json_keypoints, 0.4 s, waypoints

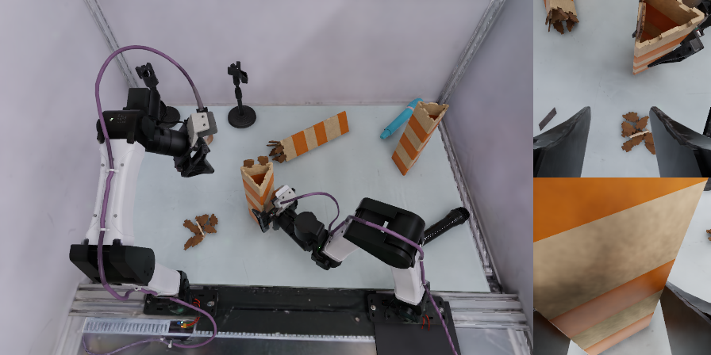R 272 80 94, 73 68 -4, 68 -73 1, 73. L 276 207 314, 27 -74 -62, -95 -29 -7, 53. Camera -184 21 963, 53 6 -85, 4 -100 -4
{"right": {"points": [184.9, -2.1, 99.6, 240.5, 113.9, 94.1, 304.2, 46.0, 94.6]}, "left": {"points": [243.1, 295.1, 388.6, 240.6, 195.8, 312.0, 310.4, 217.4, 316.8]}}

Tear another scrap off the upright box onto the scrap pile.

{"right": {"points": [184.1, -6.4, 92.8, 241.8, 106.9, 81.1, 301.3, 43.4, 82.8]}, "left": {"points": [265.1, 226.6, 380.9, 254.2, 126.6, 305.8, 325.3, 146.3, 305.4]}}
